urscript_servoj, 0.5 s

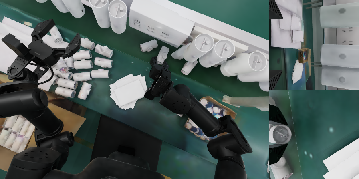R joints -35 -31 58 -106 84 -13 80, 506 -57 23, 65 -3 -76, 21 97 14, 44. L joints 3 13 34 -144 7 62 -43, 485 342 264, 94 -25 -25, -26 -97 -2, 108. Camera 264 29 764, 7 2 -100, 23 -97 0
servoj([-0.6044, -0.5413, 1.0141, -1.8503, 1.4604, -0.2295, 1.3969]) # right
rq_move(151) # right
servoj([0.0463, 0.2244, 0.5941, -2.5083, 0.1286, 1.0853, -0.7483]) # left
rq_move(0) # left

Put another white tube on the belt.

servoj([-0.6057, -0.5343, 1.0183, -1.8289, 1.4711, -0.2274, 1.3805]) # right
rq_move(255) # right
